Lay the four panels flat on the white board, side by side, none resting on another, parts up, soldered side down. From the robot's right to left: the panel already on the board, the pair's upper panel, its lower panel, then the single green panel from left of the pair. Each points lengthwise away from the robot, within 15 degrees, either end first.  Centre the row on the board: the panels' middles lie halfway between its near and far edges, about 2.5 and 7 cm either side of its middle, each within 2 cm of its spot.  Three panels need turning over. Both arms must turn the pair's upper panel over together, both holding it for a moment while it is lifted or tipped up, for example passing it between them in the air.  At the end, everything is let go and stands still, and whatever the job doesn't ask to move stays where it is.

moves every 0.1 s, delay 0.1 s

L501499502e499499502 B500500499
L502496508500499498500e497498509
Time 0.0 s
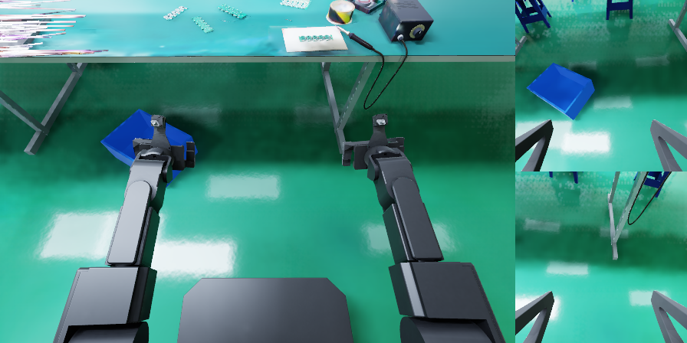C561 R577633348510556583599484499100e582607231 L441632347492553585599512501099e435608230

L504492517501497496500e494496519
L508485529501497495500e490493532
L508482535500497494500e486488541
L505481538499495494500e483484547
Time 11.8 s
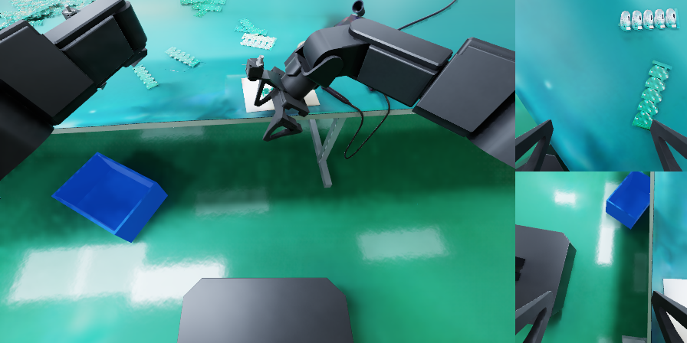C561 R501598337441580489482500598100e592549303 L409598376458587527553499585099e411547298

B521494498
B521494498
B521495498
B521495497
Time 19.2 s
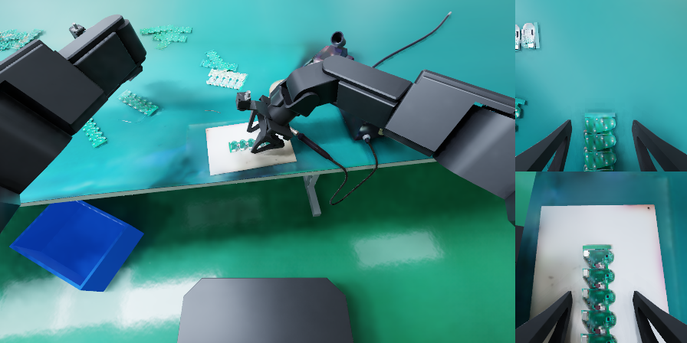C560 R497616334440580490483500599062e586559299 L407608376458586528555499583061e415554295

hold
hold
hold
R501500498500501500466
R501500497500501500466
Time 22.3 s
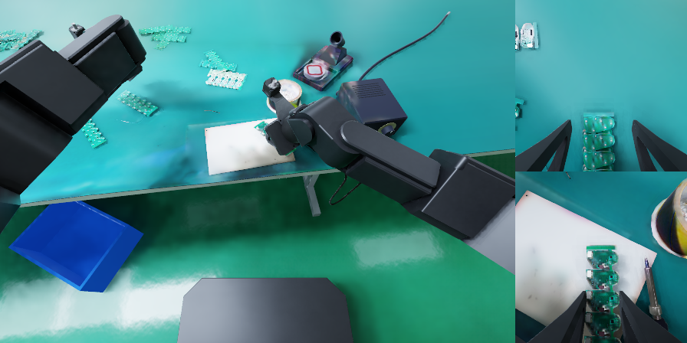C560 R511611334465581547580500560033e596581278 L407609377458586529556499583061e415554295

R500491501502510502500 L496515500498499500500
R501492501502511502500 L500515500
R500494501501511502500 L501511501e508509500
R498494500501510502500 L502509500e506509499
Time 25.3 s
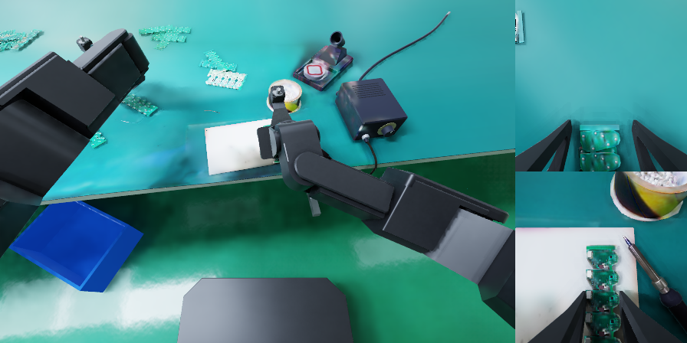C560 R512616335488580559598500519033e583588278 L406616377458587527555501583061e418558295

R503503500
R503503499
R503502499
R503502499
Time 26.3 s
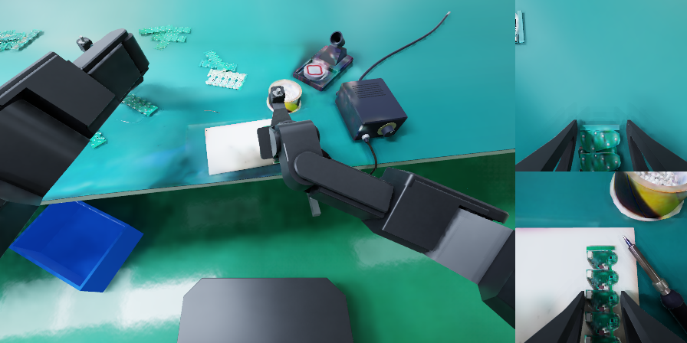C560 R512616335488580559598501519040e583588278 L406616377458587527555501583043e418558295

R500496500 L498499499500500500495
R500492500 L498499499500500501495
R500488499 L498499499500500500495
R499486500500499504500 L498498500500500500505
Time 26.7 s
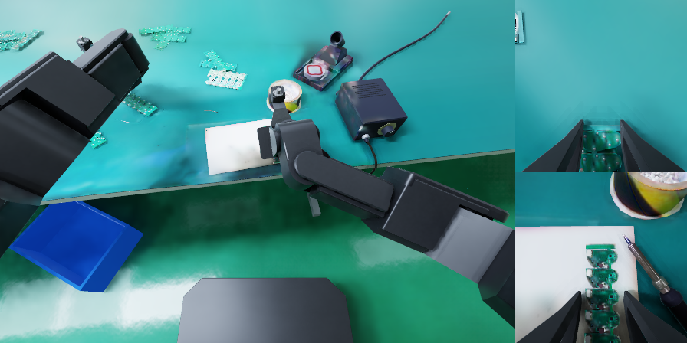C560 R512616334488581558598501518043e583588278 L406616377458587527555501583036e418558295

R499483503500499507500 L496496501
R501483503498500511500e512496498 L494491502
R502482503498499514500e514499494 L493488501
R503477504498499514526 L494483501503500499500
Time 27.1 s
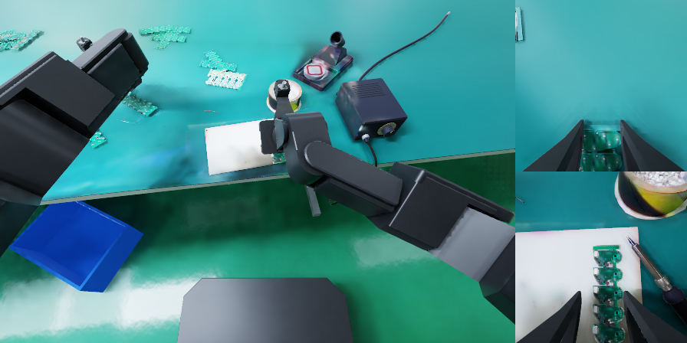C560 R510612334478581554597513519043e585587278 L406616377459587526555501583036e418558295

R503475504497500516526 L497478503507502496500
R499478503497499516515 L506475500511504491500
R501482503497500515500 L513475496513504488500
R501482505497500515500 L522481490513505487500
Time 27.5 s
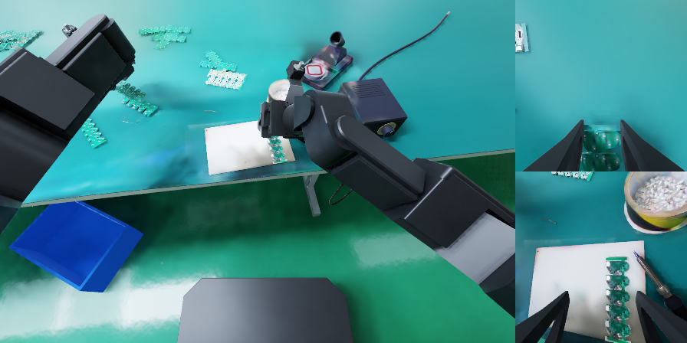C560 R510603336460577549592535520068e589588275 L406607377467587536557488581036e412558291

R500481506496499515500 L528480490514505486500
R498482506496499515500 L532478491515506486500
R497484508496500515500 L530479490514505487500
R494487508496500515500 L530482488514505487500
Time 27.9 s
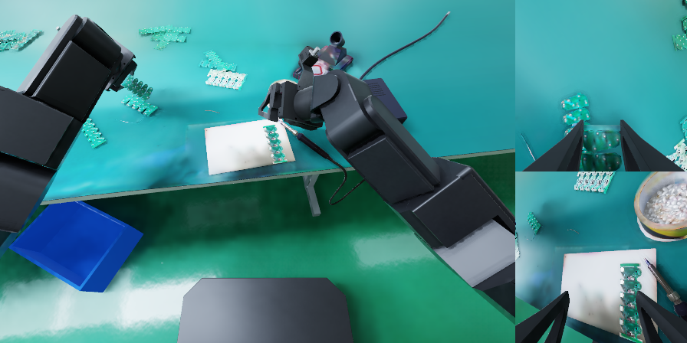C560 R509596339443570544582554520068e590590273 L418601373487584553557463573036e406568281

R492488509495500515500 L531484487514504487500
R491490510495500515500 L534487487514504486500
R491491511495500515500 L540487489514506485500
R490494510494500515500 L539489488514506486500
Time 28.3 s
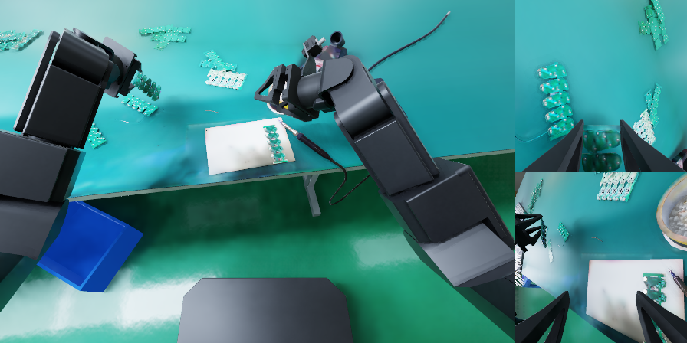C560 R506590342428558539568571518068e586592271 L429596369505574567551440562036e408579271

R489496510494500515500 L535489487513504486500
R487497509494500515500 L536491487513504485500
R486499508494500515500 L537490488513504486500
R484500506494499515500 L535492487512504486500
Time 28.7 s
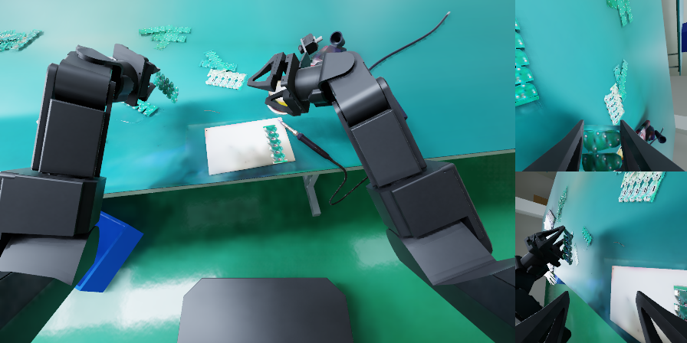C560 R500587345417544533550585514068e580595270 L443592365522557579542421545036e416592262

R484501504494499515500 L535492487513504486500
R484502502494500515500 L533494488513503486500
R483503500494500515500 L534496488512504485500
R483504497493499515500 L534496489511504486500
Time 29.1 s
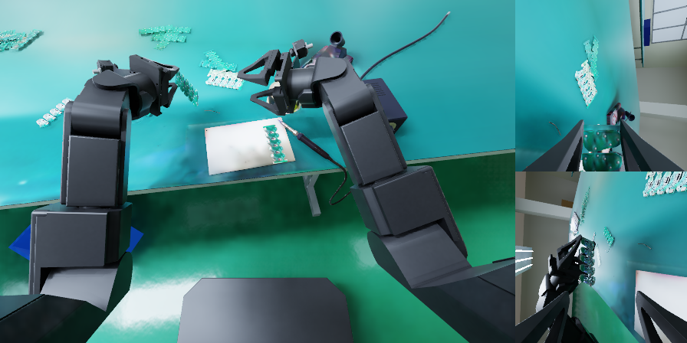C560 R494585347408527529531595510068e572598268 L457589361537535586527407526036e427601253

R485504497494499513500 L529497491510503488500
R491504498496500509500 L520499493506502491500
R492504497496500508500 L515501496505501492500
R493502497496500509500e498502495 L514500498506501492500
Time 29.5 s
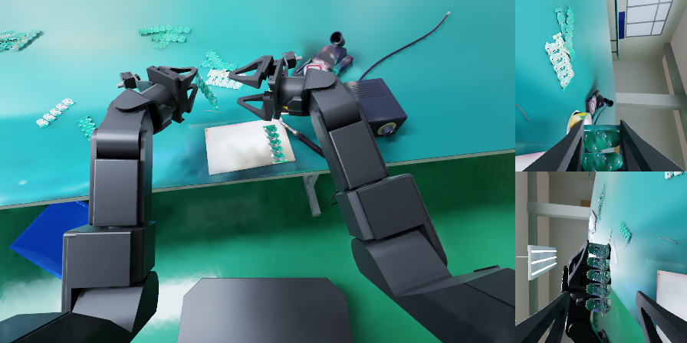C560 R488585346404513526515599505068e566601266 L468586358546517587514402512036e437607246

R492502496496499509500e499502496 L516504498505502492500
R494506496498499504500 L511508498502501494500
R494506495498499503500 L507508500501500495500
R494506495497499503500 L507505501502501495500
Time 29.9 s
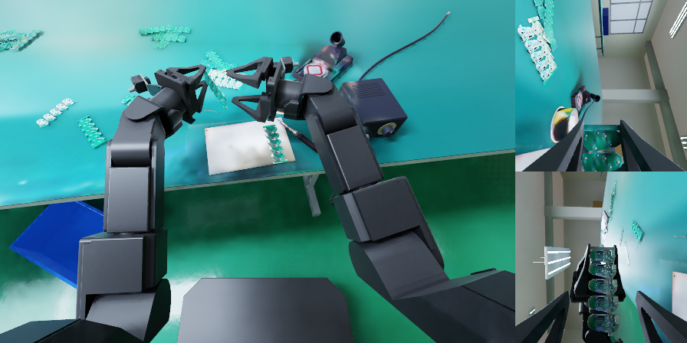C560 R487584346404504526504600502068e565601265 L473585357549505587506400503036e442608244

R493503495498499504500 L508506502501501496500
R493502495498499504500e502500499 L507507502501500496500
R496502496498499503500e506499500 L505505500
R495506495 L502507499
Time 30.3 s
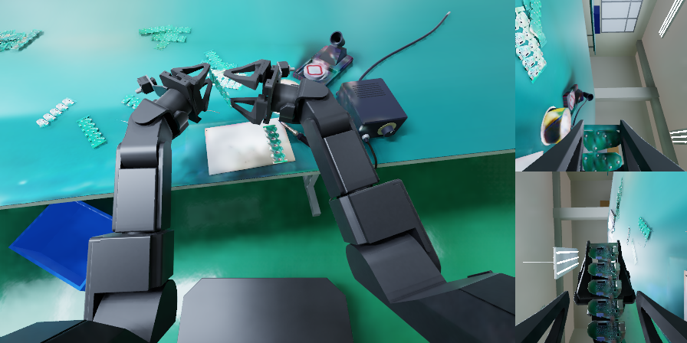C560 R485584345403498525497600499068e564602264 L476584358550499587501400498036e444609243

R497504497 L499506499
R496503497 L499505500e496499499
R497502497 L499505500e496499499
R497502497 L500506499
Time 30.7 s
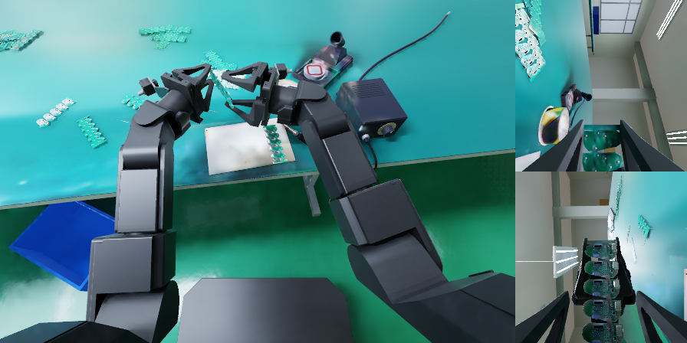C560 R484584344403498525498600499068e564602264 L476584358549498587499400498036e445609243

R497502497 L499504499
R497502497 L499502500
R498502497
R499502498
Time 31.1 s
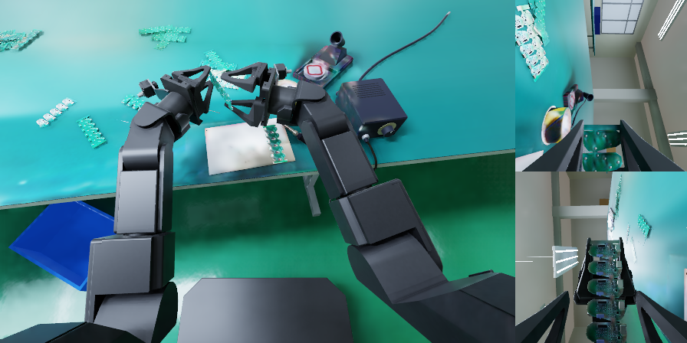C560 R483585344403498525498600499068e564602264 L475586358549499587499400499036e444609243

R499501498
R499501498
hold
hold
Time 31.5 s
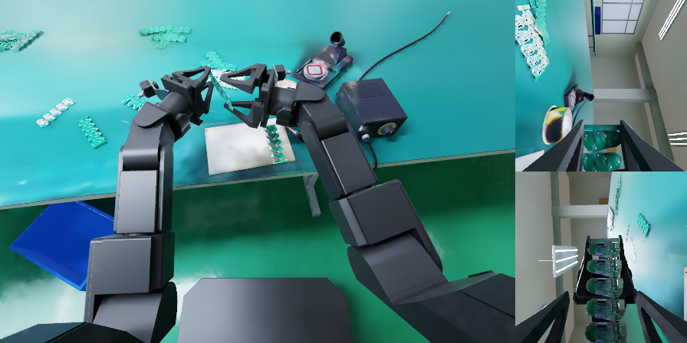C560 R483585343403498524498600499068e564602264 L475586358549499587499400499036e444609243

hold
hold
R500499500500500500463
R500499500500500500463
R500499500500500500477
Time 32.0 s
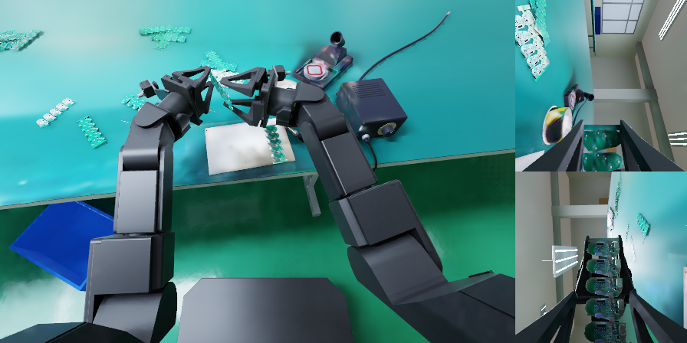C560 R483585343403499524498600498045e564602264 L475586358549499587499400499036e444609243

hold
Re507497503
R500498500501500500495e509497504
R500499500501500499505
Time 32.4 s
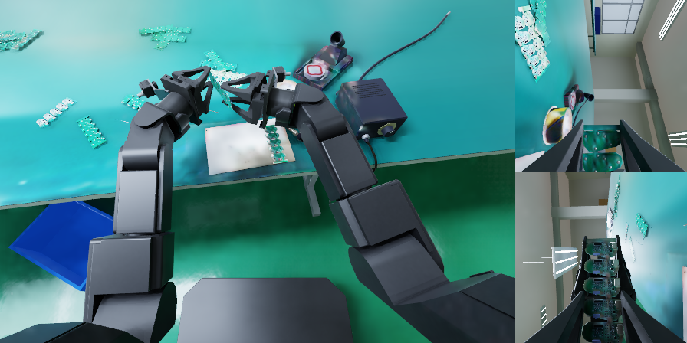C560 R483586343403499525498600498036e565602264 L475586358549499587499400499036e444609243

hold
hold
hold
hold
hold
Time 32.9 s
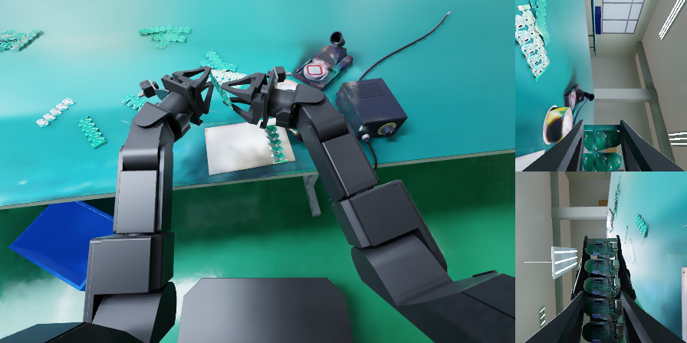C560 R483586343403499526499600499036e566602264 L475586358550499587500400499036e444609243

hold
hold
hold
L500500500500500500527
L500500500500500500527
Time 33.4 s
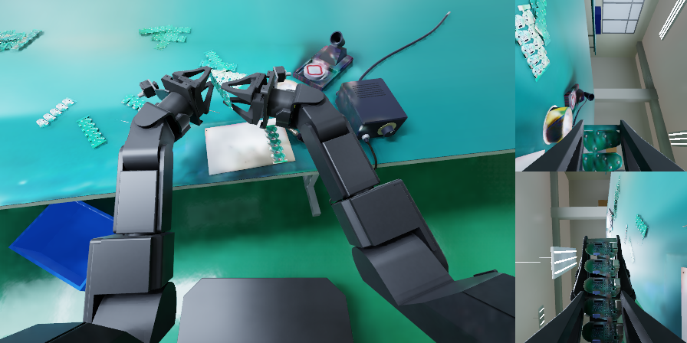C560 R483586343403499525499600499036e566602264 L475586358550499587500400499040e444609243

R501499501 L499500499499500500518
R504498503
R506499504501502497500 L495498497498499503500
R509499505503502493500e514493508 L490500496495499506500
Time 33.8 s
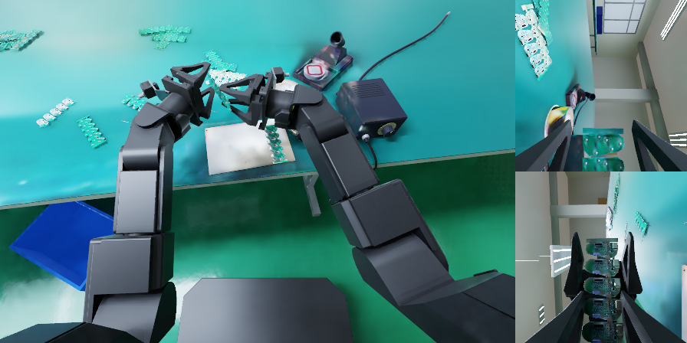C560 R482586342403500524500600499036e567601264 L475587358549501587499400502061e443609243

R514497506507503487500e522490512 L480496496493497511500
R516496506509503482500 L475496497491496514500
R515494502510503481500 L474492500491496514500
R515495497510503481500 L473488503491496514500
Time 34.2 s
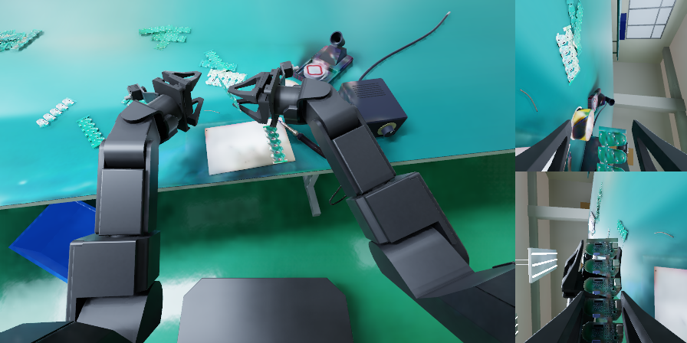C560 R488589344406517528519598504036e574598267 L468592356544522587512403519061e437607244

R515497493510503482500 L471489505491496515500
R514498490510503482500 L472492506491497515500
R510499489510502481500 L473495507490497514500
R508499488510502482500 L472497508490496514500
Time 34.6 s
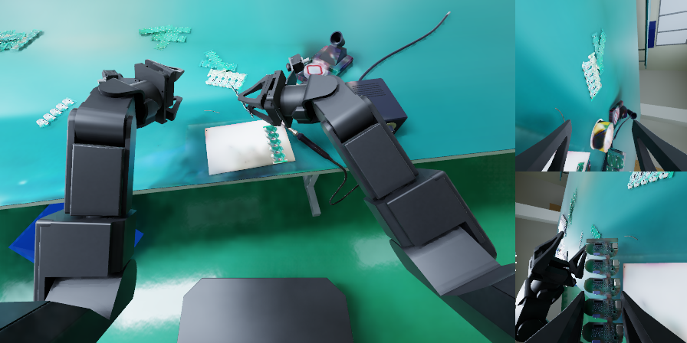C560 R494592341415539535545588511036e582595269 L456591357533544584529411536061e426601253

R507500488510502482500 L471499509489496515500
R506502487509502482500 L471502509488496515500
R504503488510502482500 L469504510488496515500
R503503489510502482500 L470505510488495514500
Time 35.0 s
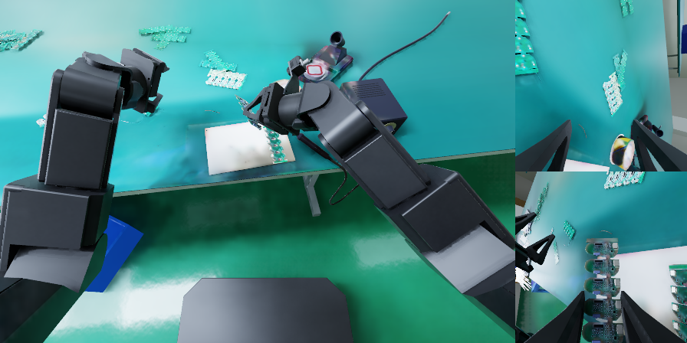C560 R498596336430557544568571516036e587592272 L446592360518562576542425551061e416591263

R502506489509501482500 L469507510487495515500
R502507490509501482500 L470507510487495515500
R502509492509502482500 L468508510487495515500
R501511493508501482500 L468509510487495515500
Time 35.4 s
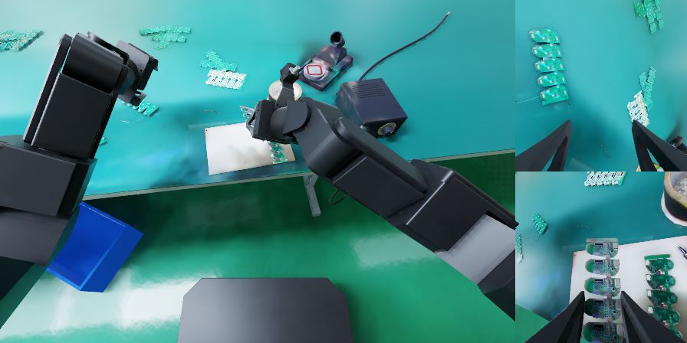C560 R500601333449568554585548519036e587587277 L436595363501576565551444565061e409579273

R499512494508501481500 L467512510487494515500
R499512497509502481500 L467513509487494515500
R497512499508502482500 L469515508487494514500
R495510500506501484500 L472514506488494513500
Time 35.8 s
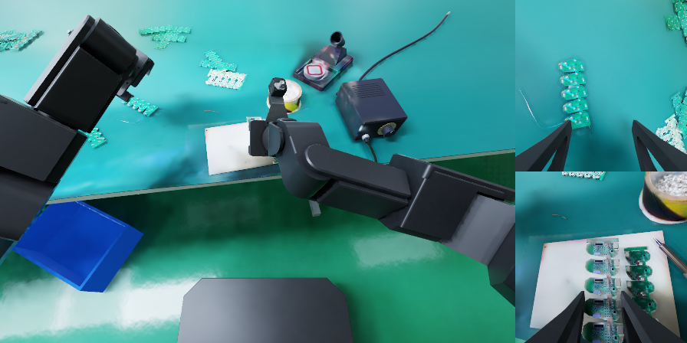C560 R502607330471573562596522519036e584581285 L426600367483585550556466576061e406567281

R494505502505500488500 L478511504491495510500
R497501504505500492500e487496507 L485510503492496509500
R497501504504501495500e490502501 L490509502493497509500
R497504501502502496500 L496508503494497508500
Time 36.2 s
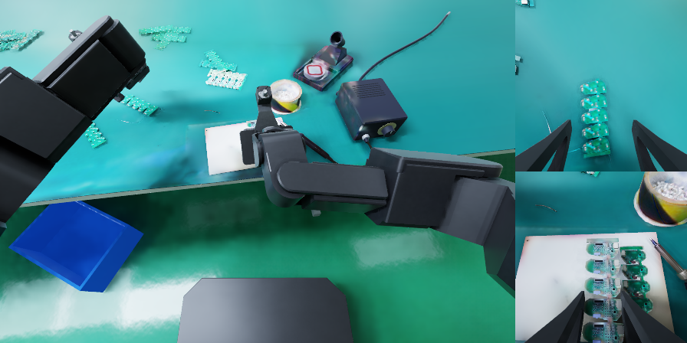C560 R502609330483573567598506518036e578577291 L418605368469587538555484582061e408560287

R496503500502500496500 L498506503495498506500
R496501500502499497500 L498504503496498504500
R497496505503500499500e497506495 L497502502497498504500e510500506
R497494505e497509493 L499503502497498504500e511502506
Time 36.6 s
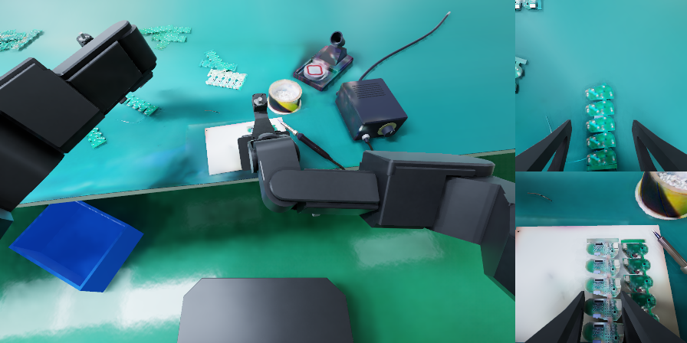C560 R502612329487573567598500519036e576578291 L416607369461587531553494584061e411558291

R498498503 L504509500496499502500
R498501500 L502507500497499503500
R498498502
R497497502e497506496 L501497502
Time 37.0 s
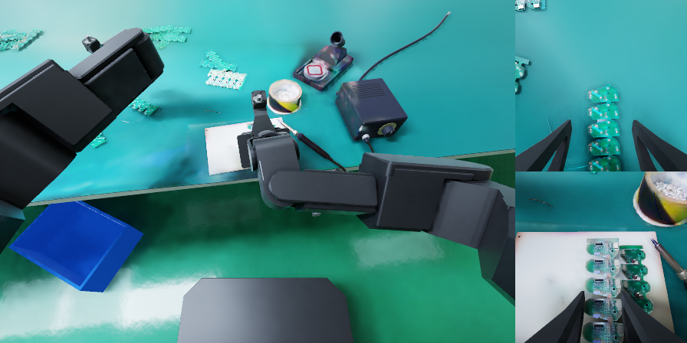C560 R502611330487572568598500518036e576579290 L416611368458587526552500585061e414559293

R498498501e498505496 L502496503
L502496503
L502497502
hold
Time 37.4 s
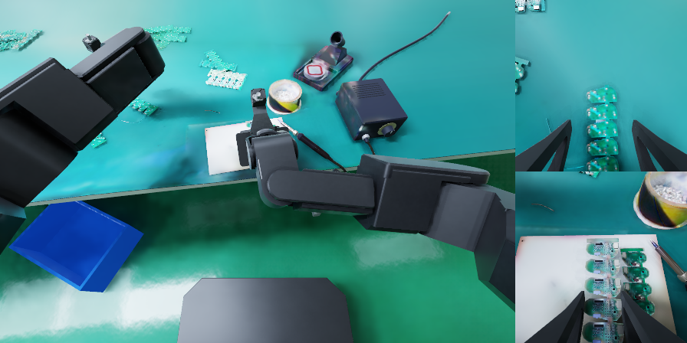C560 R501610331487571569598501518036e575580289 L417610369457586527552500585061e415558293

hold
hold
hold
hold
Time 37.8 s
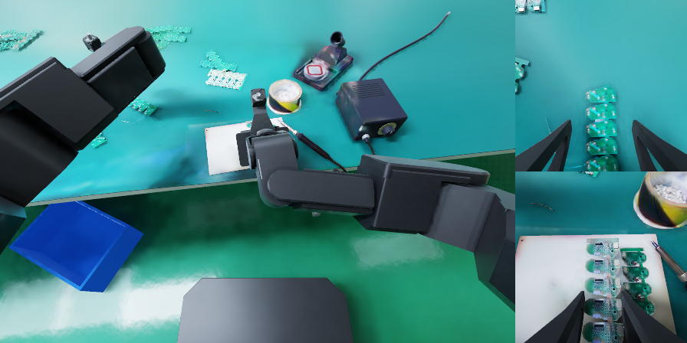C560 R501610331487572569598501518036e575580289 L417610369457586527552500585061e415558293

hold
R499504499 L497505501
R499508498 L494509502
R499510498 L494513501499498499500
R498508498e500512489 L495512500499498498500
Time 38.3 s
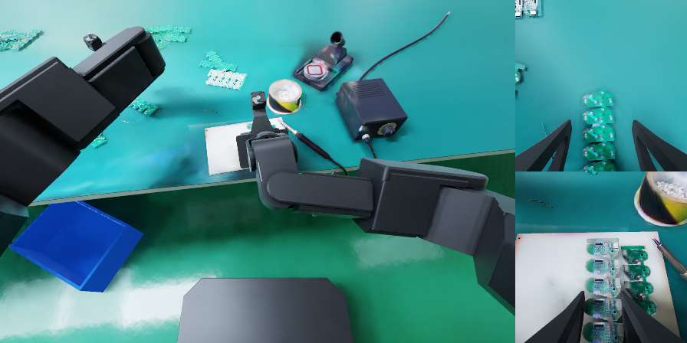C560 R501612330487571569598500518036e575582287 L416610370456586528553500585061e416559294

R498504500e500511490 L497510498
R499506498 L498511496
R499506500 L499514495
R500505501 L500515494
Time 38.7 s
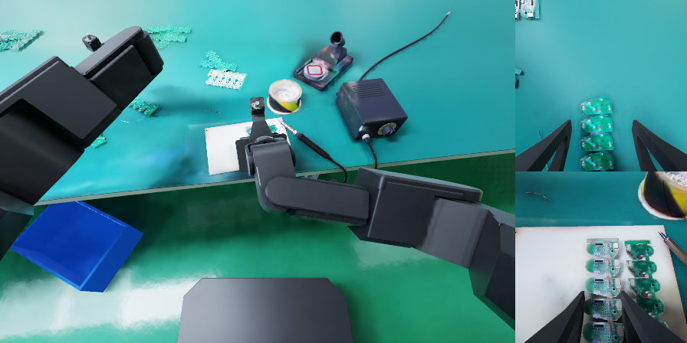C560 R501615330487572569598500518036e575585284 L414611372456585528552499585061e417559294

R499506499 L501514494
R499505499 L501512496
R499503499e500505494 L501510496e504510497
R499502499e501504495 L501509495e503509496
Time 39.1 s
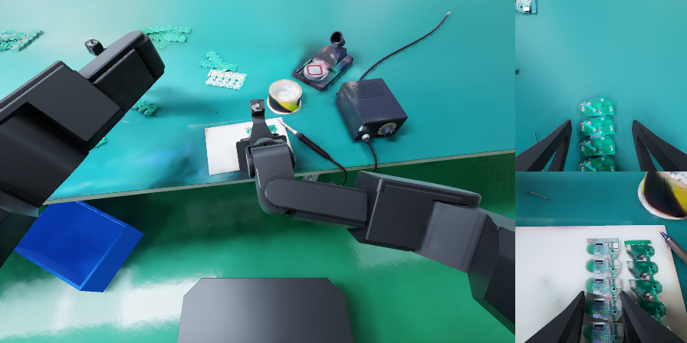C560 R501616330487571569598500518036e575587283 L414613372456585528552499585061e418561293

R500502498 L502511494498499498500
R500502498 L500509495
R499502498 L501508495
R499503498 L501507495
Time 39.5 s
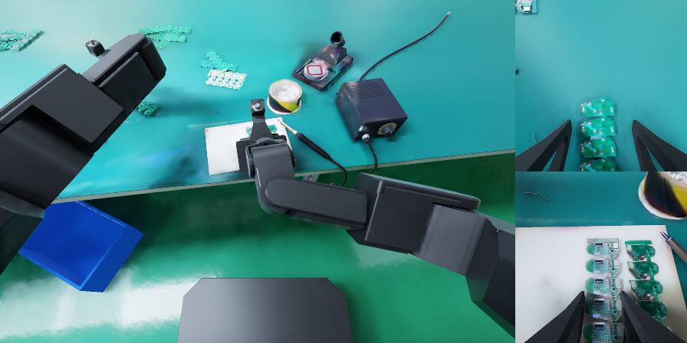C560 R501616330487571569598501517036e575587282 L414614371455585527552500586061e418562293

R499502498 L501505496
R500502499 L500503498
R500502499
R500502499
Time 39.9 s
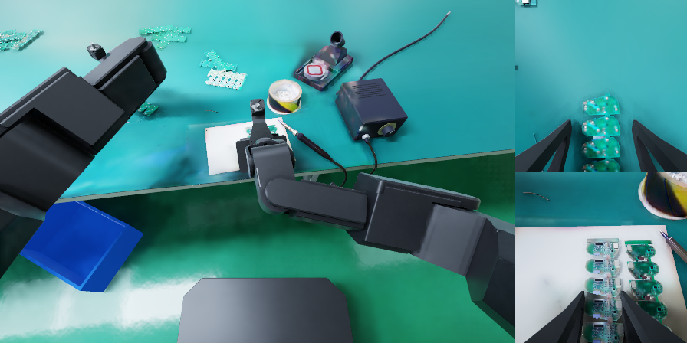C560 R501616330487571569598501517036e575587282 L414616370456586526551500586061e418563293

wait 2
R500500499500499500514 L499501499
R500500499500499500510 L499503499
R502498500500500500506 L499503499500500500469
R503496500 L499502499500500500469
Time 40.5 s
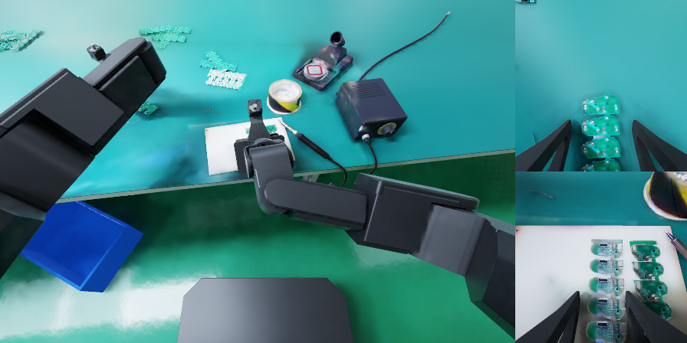C560 R500616330486571569598501519046e574587282 L414616370456586526551500586055e418563292

R501491500 L500500500500500500481
R500487500 L500500500500500500495
R499485502500499503500 L500500500500500500495
R498486502500498506500e507502495 L500500500500500500495
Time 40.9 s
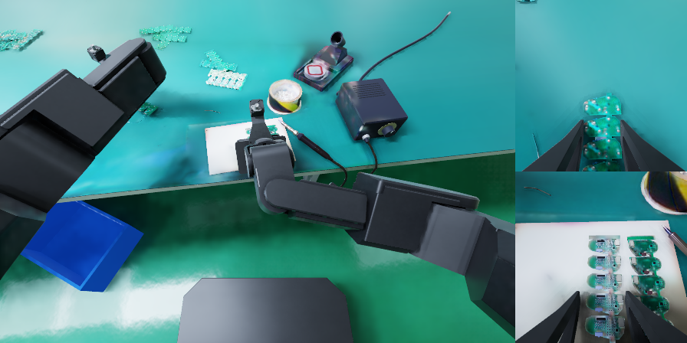C560 R500616329487573567598501517046e575588282 L414617370457586526551500586036e418563292

R499482504499497511500e512506490 L500498500500500500505
R503480504497499515500 L500496500
R506480503496499515523 L500491500e500500499
R504476505497498515523 L500487501e499498500
